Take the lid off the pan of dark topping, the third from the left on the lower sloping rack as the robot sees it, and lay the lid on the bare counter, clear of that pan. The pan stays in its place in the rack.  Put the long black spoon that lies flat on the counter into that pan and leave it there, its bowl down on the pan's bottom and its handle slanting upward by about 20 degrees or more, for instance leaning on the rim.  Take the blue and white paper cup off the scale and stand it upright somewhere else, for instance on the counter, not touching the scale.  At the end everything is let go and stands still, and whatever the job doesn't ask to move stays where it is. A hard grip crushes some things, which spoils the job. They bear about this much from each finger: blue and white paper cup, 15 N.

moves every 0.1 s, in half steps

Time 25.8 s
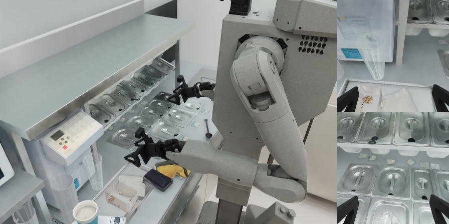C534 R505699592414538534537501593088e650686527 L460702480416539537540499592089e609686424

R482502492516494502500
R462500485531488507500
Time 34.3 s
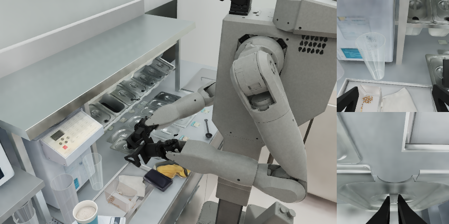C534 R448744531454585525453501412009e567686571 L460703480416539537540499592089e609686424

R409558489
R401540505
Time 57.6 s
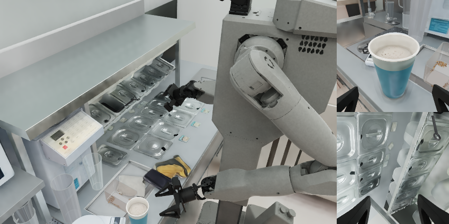C534 R499691572444560557434426512058e631693558 L491730432405524480479500598089e635667416

hold
hold
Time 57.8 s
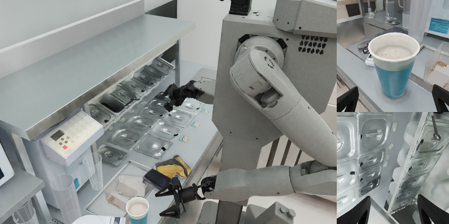C534 R499691572444560557434426512058e631693558 L491730432405524480479500598089e635667416

hold
hold
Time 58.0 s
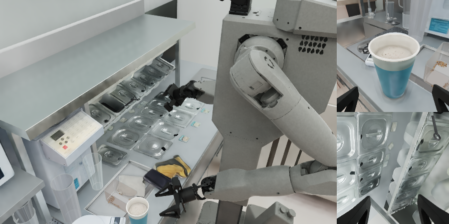C534 R499691572444560557434426512058e631693558 L491730432405524480479500598089e635667416

hold
hold
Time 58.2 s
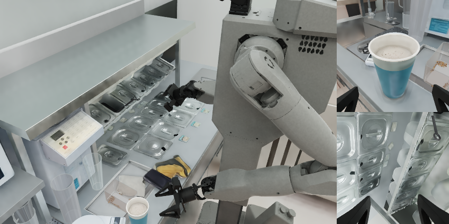C534 R499691572444560557434426512058e631693558 L491730432405524480479500598089e635667416

hold
hold
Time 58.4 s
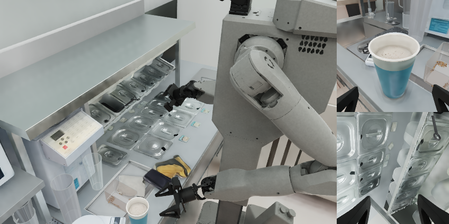C534 R499691572444560557434426512058e631693558 L491730432405524480479500598089e635667416

done
